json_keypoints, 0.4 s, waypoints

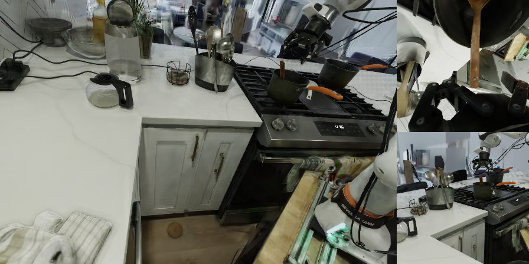R 443 -274 230, 10 58 -81, -99 15 -1, 82. Camera 222 624 444, 44 -64 -63, -74 -66 16
{"arm": {"points": [430.9, -344.2, 327.2, 493.0, -281.9, 230.9, 392.4, -266.5, 229.8]}}

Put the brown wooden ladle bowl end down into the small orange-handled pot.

{"arm": {"points": [431.5, -335.0, 407.0, 490.9, -289.1, 300.0, 388.4, -273.8, 299.8]}}
